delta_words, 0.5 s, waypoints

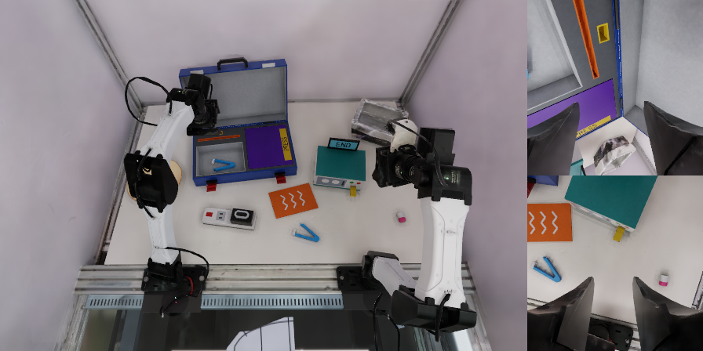R 301 678 398, -18 71 68, 97 0 25, 37. L -190 786 674, -5 89 45, -3 -45 89, 64. Camera 962, -2 86 50, 100 3 0

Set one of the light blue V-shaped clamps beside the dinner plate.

R left 1 up 2 near 2 tipaway 1 open 1 L left 2 down 61 near 55 tipnear 19 cw 2 tipright 2 open 1
